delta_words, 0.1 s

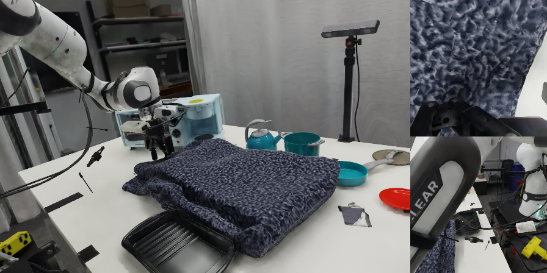R -218 365 904, 1 100 -4, -71 4 70, 88. Camera 394, -5 31 95, 99 15 0

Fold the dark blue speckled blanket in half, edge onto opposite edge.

R right 2 down 12 away 9 tipaway 2
